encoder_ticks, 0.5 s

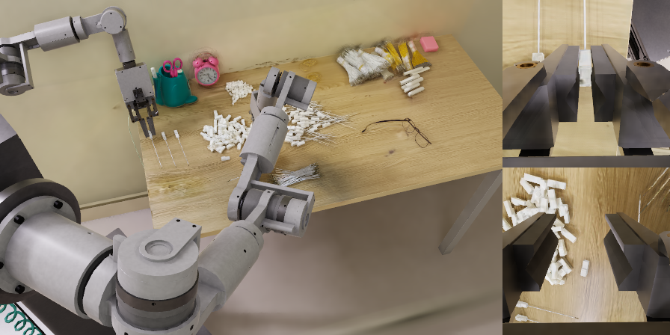R joints 155 -96 -96 -35 20 77 50, 593 -14 133, 20 30 -93, -35 -87 -36, 33. L joints 61 82 -78 -73 -49 92 80, 405 279 41, -17 -44 -88, -93 36 0, 7. Camera -33 -652 1188, 40 43 -81, 73 -68 0
3811,952,961,1649,2280,2929,2613,33,2736,2977,1161,1216,1495,3100,2964,7

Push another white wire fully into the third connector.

3804,950,960,1644,2282,2929,2611,34,2740,2978,1161,1223,1496,3093,2971,4
